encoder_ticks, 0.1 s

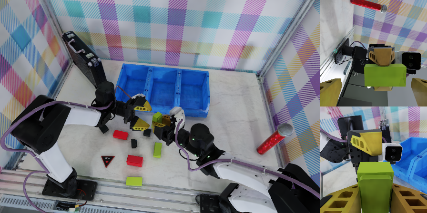R joints 47 68 21 42 -11 14, 230 -12 209, 53 84 -9, 81 -53 -26, 31. L joints -21 99 40 49 83 -96, 252 28 194, -24 -97 -2, 25 -8 97, 88. Camera -128 -44 833, 57 4 -82, 10 -99 2
2588,2826,2285,2531,1926,2210,31,1808,3173,2508,2611,2989,960,88

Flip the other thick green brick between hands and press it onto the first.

2609,2781,2306,2340,1984,2248,24,1847,3098,2631,2135,2980,1363,88
